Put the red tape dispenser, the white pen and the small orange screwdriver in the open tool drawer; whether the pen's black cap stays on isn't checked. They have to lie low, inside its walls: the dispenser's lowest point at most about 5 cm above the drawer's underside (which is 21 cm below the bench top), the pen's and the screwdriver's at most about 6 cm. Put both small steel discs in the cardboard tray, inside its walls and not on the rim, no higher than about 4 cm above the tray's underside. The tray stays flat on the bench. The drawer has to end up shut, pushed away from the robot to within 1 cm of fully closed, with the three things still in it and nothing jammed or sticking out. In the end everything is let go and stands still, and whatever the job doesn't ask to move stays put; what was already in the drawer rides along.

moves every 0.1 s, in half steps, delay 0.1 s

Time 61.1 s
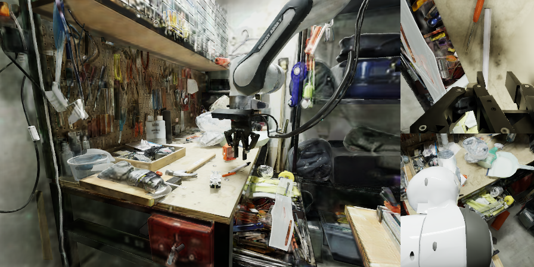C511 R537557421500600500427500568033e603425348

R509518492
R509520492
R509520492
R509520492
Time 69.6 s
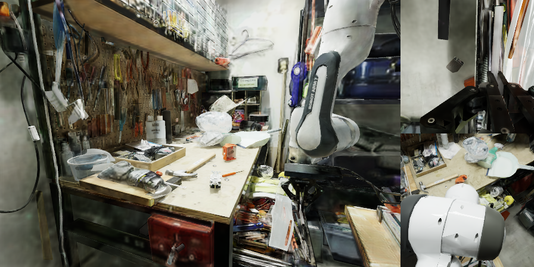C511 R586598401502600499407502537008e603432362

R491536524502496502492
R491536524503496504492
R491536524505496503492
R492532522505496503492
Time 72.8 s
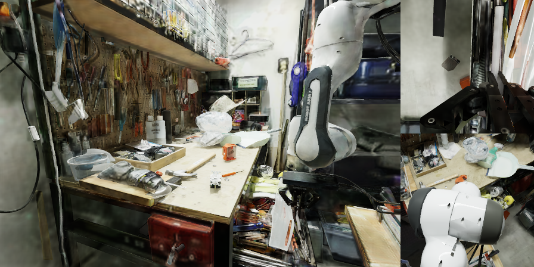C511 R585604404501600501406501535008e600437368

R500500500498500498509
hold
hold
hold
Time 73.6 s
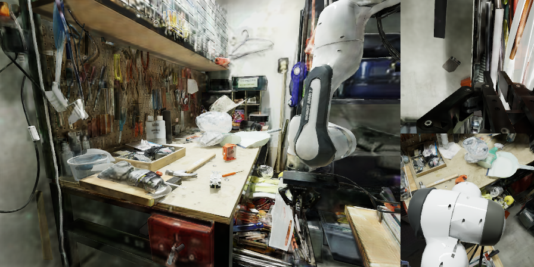C511 R585604403501600500406501535017e600437368

R499502504
R501502504
R495458503
R488414502
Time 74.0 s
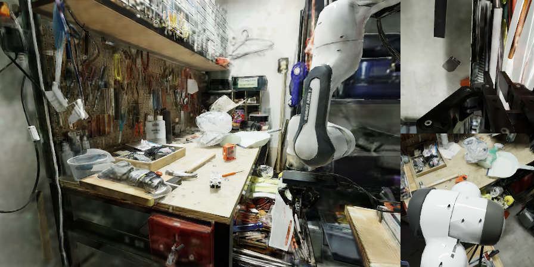C511 R584604404502600500406502534017e601435365

R468378503502508502500
R451354498502514502500
R436350485503522504500
R425356475503528504500
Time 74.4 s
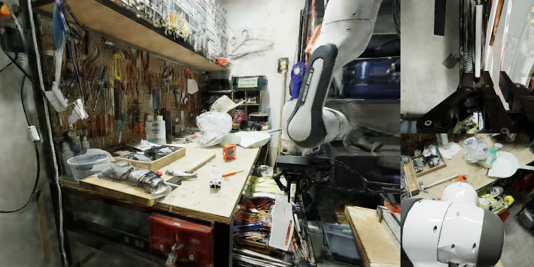C511 R578587407502600500407502537017e606427353

R423364473501530504500
R423370473500532502500
R420374480500532502500
R416378487500532502500
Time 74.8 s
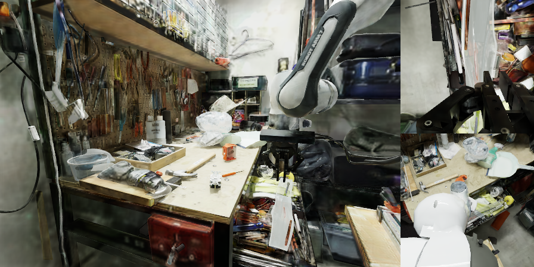C511 R566566404502600500412502548017e613420337

R406394491501536504519
R400412492501540504519
R396444493500546502516
R396470493498552502507
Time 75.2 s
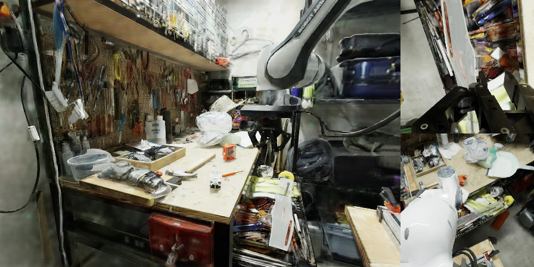C511 R553550402501600501421500561036e616418328

R422492496498542500500
R420510500496542501500
R419520503496542501500
R423524504496538501500
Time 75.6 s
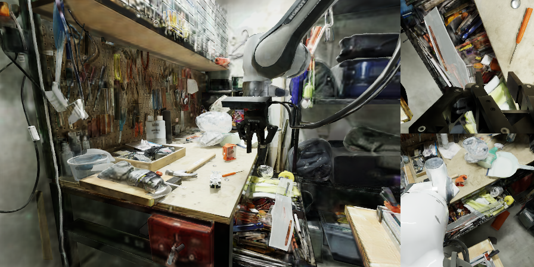C511 R542547401500600502434499575036e614418329

R425528503496528501500
R433530504496520501500
R442530504498516498500
R448528505498514498500
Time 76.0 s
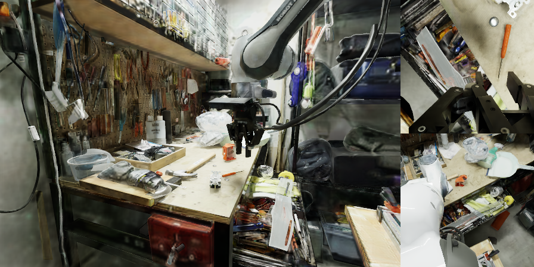C511 R534548400500600501442499581036e610420333

R454528505498510498500
R461526508498508498500
R465524507500508498500
R467524507500508500500
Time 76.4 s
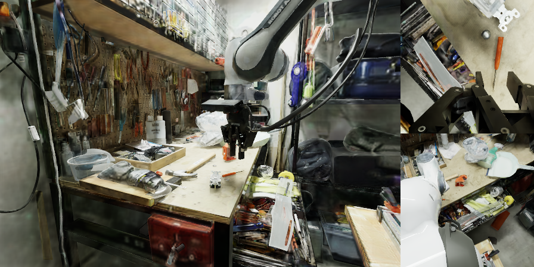C511 R529549400500600500443500582036e607420335

R467524507500508500500
R471522506500508500500
R475522507500508498500
R479520508502506498500
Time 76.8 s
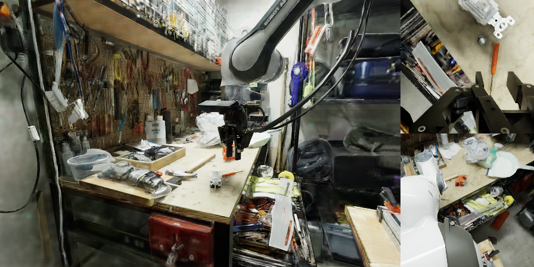C511 R527550400500600499445500583036e606421337

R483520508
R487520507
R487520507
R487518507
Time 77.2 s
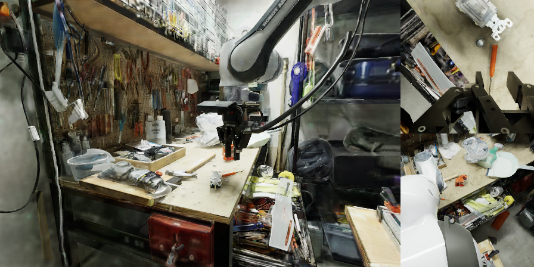C511 R526550400500600500445500583036e605421337

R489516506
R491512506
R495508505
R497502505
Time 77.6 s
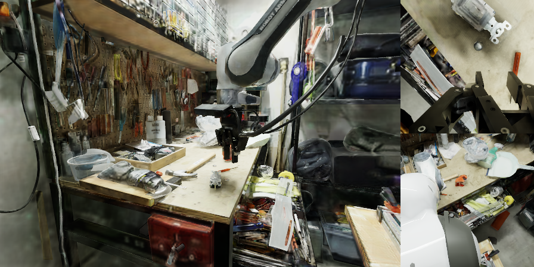C511 R525553400501600500446501584036e603422339

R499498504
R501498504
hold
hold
